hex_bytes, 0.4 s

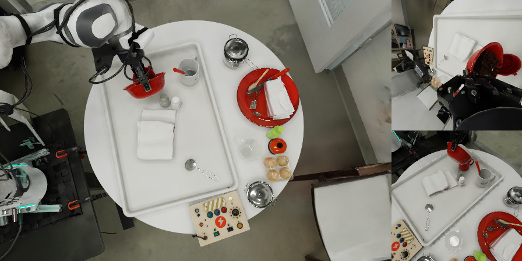R -165 805 321, 21 86 -46, -36 51 78, 7. Camera 1032, 0 98 21, 100 0 0

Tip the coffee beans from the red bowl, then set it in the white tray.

7F88BF718A2F7FF7FBFFF
